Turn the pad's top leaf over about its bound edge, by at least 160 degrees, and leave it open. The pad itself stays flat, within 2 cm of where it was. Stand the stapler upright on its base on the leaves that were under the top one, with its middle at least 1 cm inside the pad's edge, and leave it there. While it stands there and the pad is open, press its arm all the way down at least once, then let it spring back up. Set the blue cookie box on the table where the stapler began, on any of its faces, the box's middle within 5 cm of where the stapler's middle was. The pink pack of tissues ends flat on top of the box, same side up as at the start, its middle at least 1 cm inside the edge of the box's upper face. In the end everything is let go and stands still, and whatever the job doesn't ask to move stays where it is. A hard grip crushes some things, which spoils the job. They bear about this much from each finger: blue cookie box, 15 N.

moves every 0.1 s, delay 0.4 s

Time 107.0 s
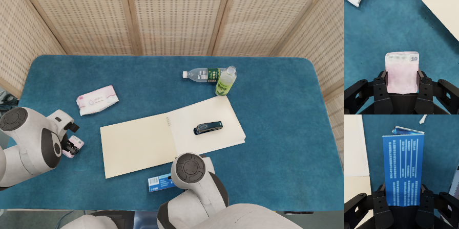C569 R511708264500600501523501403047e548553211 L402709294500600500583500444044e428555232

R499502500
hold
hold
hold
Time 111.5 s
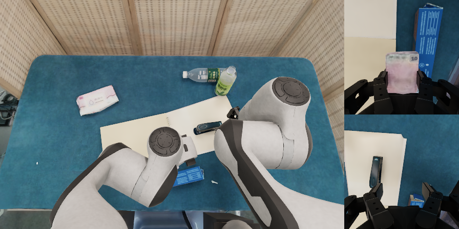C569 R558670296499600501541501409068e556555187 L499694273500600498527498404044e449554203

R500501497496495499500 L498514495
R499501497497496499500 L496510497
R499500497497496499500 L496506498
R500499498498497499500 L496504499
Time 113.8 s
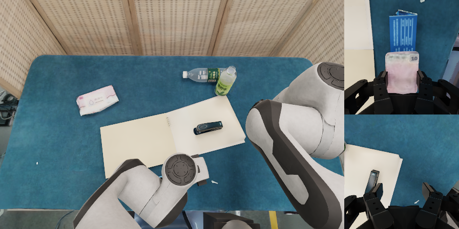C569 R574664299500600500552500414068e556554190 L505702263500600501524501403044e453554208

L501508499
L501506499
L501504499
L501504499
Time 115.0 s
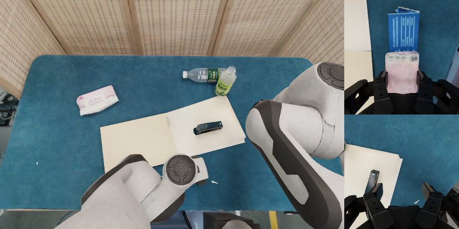C569 R574664299500600500552500414068e556554190 L506706263500600501524501403044e454554216

L501503499
L501503499499502500529
L501503499499502500529
L501503499499501500529
L501503499499500500523
L501501500499500500511
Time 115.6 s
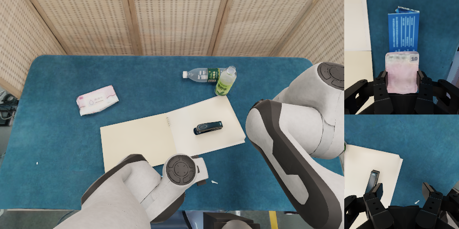C569 R574664299500600500552500414068e556554190 L506706263500600501524501403044e454554217

hold
L501497502
L501497503
L500497502
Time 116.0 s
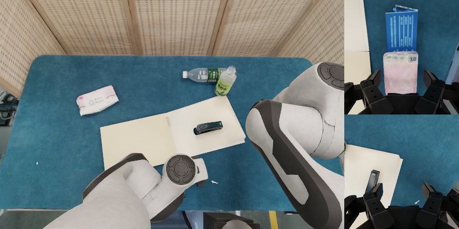C569 R574664299500600500552500414068e556554190 L505707263500600499523499403073e454554219

L498498501
L498498501
L497499500
L497499500
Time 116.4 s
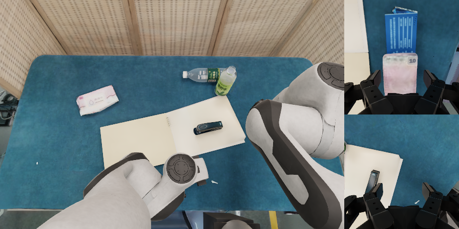C569 R574664299500600500552500414068e556554190 L506707263500600499523499403073e454554220

L497499500
L498479500
L498459501
L500440502
L501427503505501499500
L501422502506501499500
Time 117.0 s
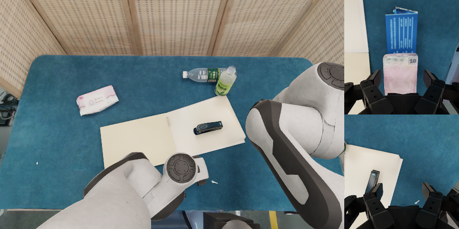C569 R574664299500600500552500414068e556554190 L506707263500600498523498403073e453554218

L500423501505501498500
L499427499504500498500
L500431498502500497500
L500454498501500497500
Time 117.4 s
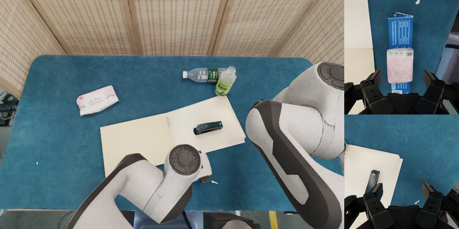C569 R574664299500600500552500414068e556554190 L506694263498600496523496403073e449555200

L501475498
L500494498
L500503497
L501505497
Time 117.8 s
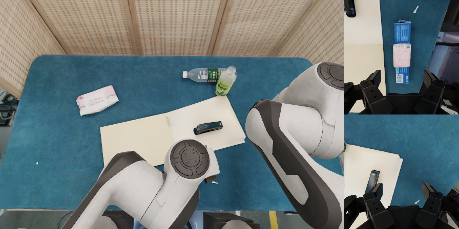C569 R574664299500600500552500414068e556554190 L506671264498600500523500403073e440560178

L501505497
L501505498
L501504498
L502503498
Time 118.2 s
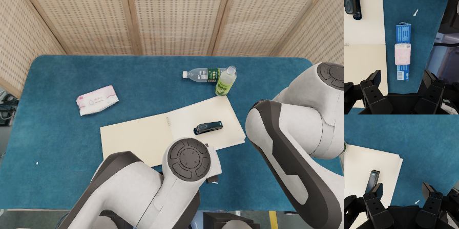C569 R574664299500600500552500414068e556554190 L506666264499600501524501403073e438562173

L503502499
L503501500
L502501500
L502501501
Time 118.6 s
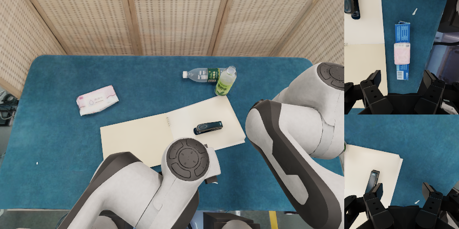C569 R574664299500600500552500414068e556554190 L505667263499600500523501403073e438562173

L502501501
L502501501
hold
hold
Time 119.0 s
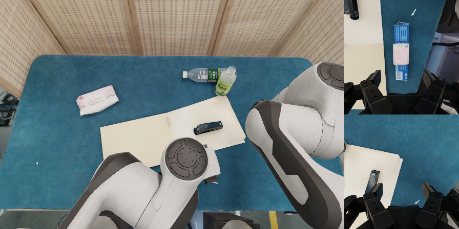C569 R574664299500600500552500414068e556554190 L505667263499600500523500403073e438562173

hold
hold
hold
hold
hold
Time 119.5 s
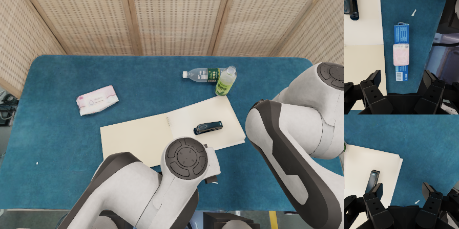C569 R574664299500600500552500414068e556554190 L506668263500600500523500403073e438562174

hold
hold
hold
hold
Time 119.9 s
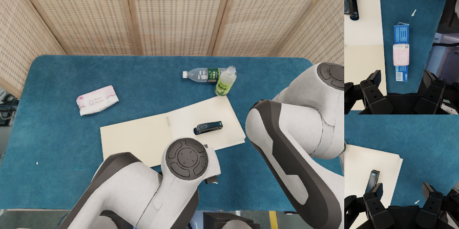C569 R574664299500600500552500414068e556554190 L506668263500600500523500403073e439562174

hold
hold
hold
hold
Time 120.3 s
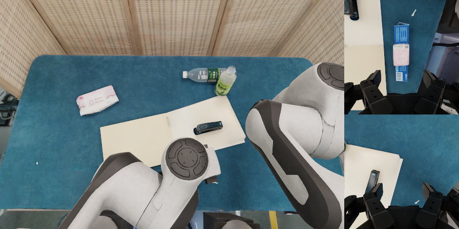C569 R574664299500600500552500414068e556554190 L506668263500600500523500403073e439562174

hold
hold
hold
hold
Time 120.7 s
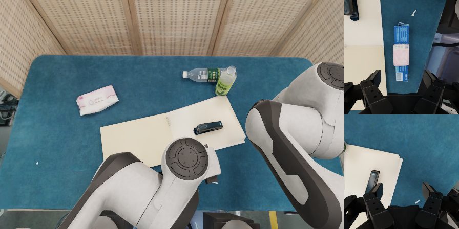C569 R574664299500600500552500414068e556554190 L506668263500600500523500403073e439562174

done
